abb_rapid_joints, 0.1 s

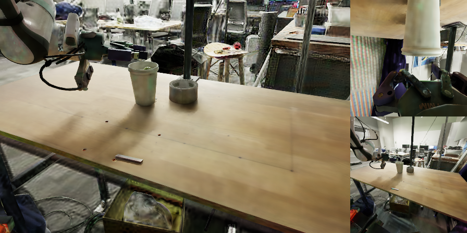R joints 8 24 16 -121 -100 100 143, 649 21 156, 60 -79 -16, 80 60 1, 61. Camera 63 -376 315, 79 40 -46, 46 -89 1
MoveAbsJ [8.2,23.5,16.0,-120.9,-99.9,100.0,143.3], vmax, fine, tool0;
g_MoveTo 60.6;

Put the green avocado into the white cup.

MoveAbsJ [9.7,16.7,18.3,-123.8,-94.4,99.3,138.6], vmax, fine, tool0;
g_MoveTo 85.0;
